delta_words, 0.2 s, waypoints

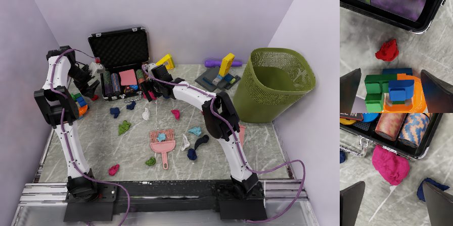R -66 785 603, -46 67 58, 78 0 62, 88. L -399 775 602, 30 93 20, 57 0 -82, 88. Camera 858, 2 86 52, 100 -2 0

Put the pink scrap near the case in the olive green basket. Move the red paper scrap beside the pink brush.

R left 9 down 21 near 1 cw 1 L down 30 away 10 tipaway 1 ccw 1 close 17
